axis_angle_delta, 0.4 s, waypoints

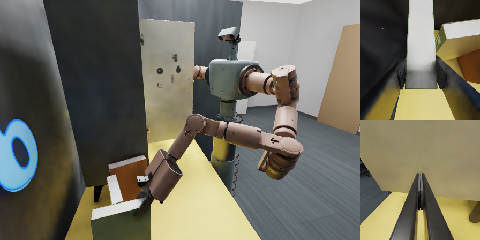R 316 -268 231, -17 96 -21, 98 18 -1, 0. L 649 475 268, 60 3 -80, 0 -100 -4, 39. Camera 675 925 722, -33 -88 -34, -94 35 0

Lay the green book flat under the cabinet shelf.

right position: 0.0 0.0 0.0
left position: -6.4 4.4 -0.2; rotation: 0.54 -0.49 -0.68 24.6; gripper: 0.0
